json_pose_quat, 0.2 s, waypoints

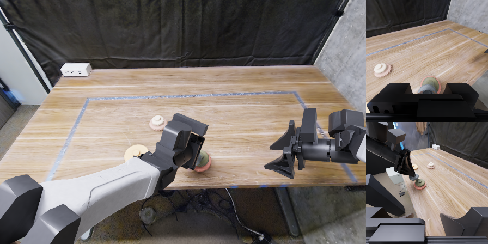R 327 -223 121, 44 76 -48, 87 -50 0, 74. L 367 14 88, 70 -44 -56, -54 -84 0, 22. Camera 15 49 626, 68 -2 -73, -4 -100 -1
{"right": {"position": [0.327, -0.223, 0.121], "rotation": [0.257, -0.745, -0.428, -0.442], "gripper": 0.074}, "left": {"position": [0.367, 0.014, 0.088], "rotation": [0.130, 0.847, -0.248, 0.452], "gripper": 0.022}}

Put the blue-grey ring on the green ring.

{"left": {"position": [0.373, 0.002, 0.098], "rotation": [0.142, 0.833, -0.250, 0.473], "gripper": 0.000}}
